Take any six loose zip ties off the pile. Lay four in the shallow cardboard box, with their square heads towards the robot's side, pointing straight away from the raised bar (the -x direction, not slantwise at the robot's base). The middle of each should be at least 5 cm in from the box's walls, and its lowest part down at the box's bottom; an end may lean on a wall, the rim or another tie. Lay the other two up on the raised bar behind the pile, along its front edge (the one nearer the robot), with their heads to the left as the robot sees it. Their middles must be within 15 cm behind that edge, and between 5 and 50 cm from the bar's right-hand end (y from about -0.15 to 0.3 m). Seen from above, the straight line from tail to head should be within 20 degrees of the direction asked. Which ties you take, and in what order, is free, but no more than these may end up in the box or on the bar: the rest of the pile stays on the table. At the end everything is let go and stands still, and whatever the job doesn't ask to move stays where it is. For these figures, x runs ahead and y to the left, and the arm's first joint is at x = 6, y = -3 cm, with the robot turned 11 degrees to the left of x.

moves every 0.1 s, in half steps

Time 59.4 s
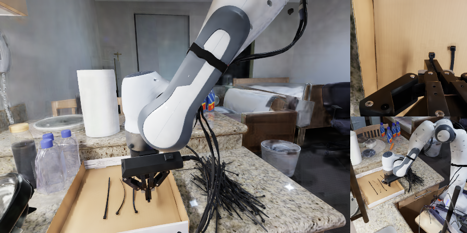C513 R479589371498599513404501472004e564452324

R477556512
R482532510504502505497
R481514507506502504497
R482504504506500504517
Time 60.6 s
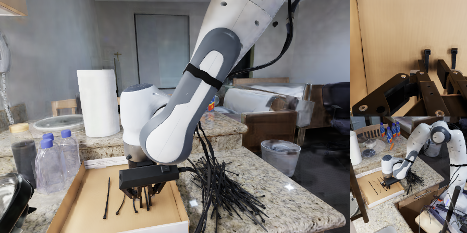C513 R476594373496599515404500472021e560455328

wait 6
R499484498
R500466500
R505434502500502500500
R516404503
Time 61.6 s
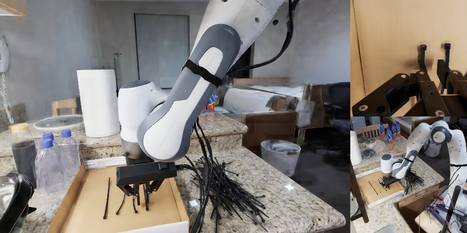C513 R475591373495599516404499473021e562454326

R552384516501512497500
R585376526501518497500
R628406540504528499500
R659440545504534499500
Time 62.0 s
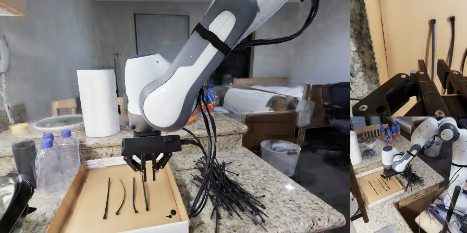C513 R482576380496598519401500483021e570448320

R678472549504538499500
R682488549504542499500
R676492549504544501500
R669492549507546502500
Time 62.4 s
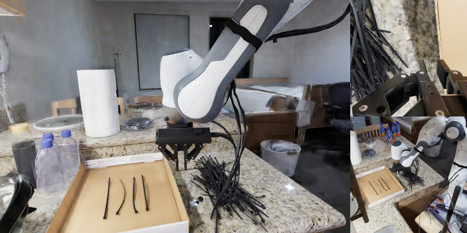C513 R507574390503598521400502504021e579444315

R665490549508544504500
R661490548510542503500
R643490542509538501500
R626490535509534501500
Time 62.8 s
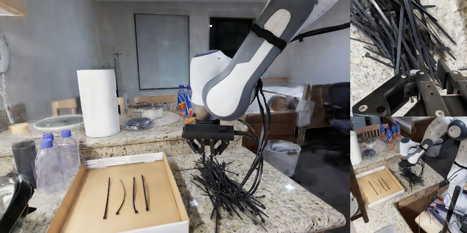C513 R529574399507597523403502525021e585443312

R594490522507524502500
R570490514507518502500
R546492503504510501500
R528492497503506501500
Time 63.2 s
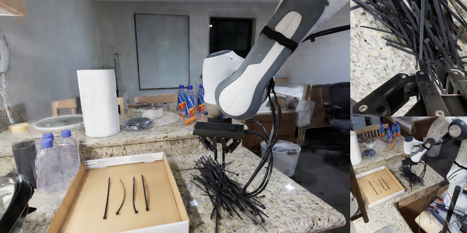C513 R537574403510597524406501533021e587442311

R519492493
R516492492
R516492492
R516492492
R514494493
